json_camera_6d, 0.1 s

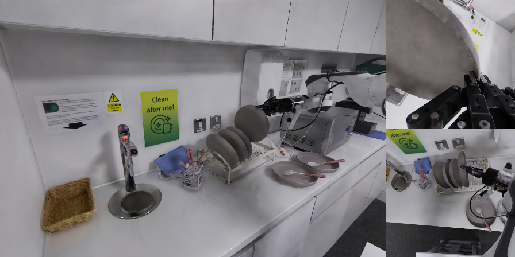R 332 -103 959, -99 12 -4, -4 -65 -76, 6. Camera 555, 0 -94 -33
{"arm": {"position": [0.332, -0.103, 0.959], "rotation": [0.120, 0.754, -0.646, -0.045, -0.646, -0.762], "gripper": 0.006}}

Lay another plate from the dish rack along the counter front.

{"arm": {"position": [0.364, -0.068, 0.874], "rotation": [0.295, 0.839, -0.457, -0.206, -0.412, -0.888], "gripper": 0.000}}
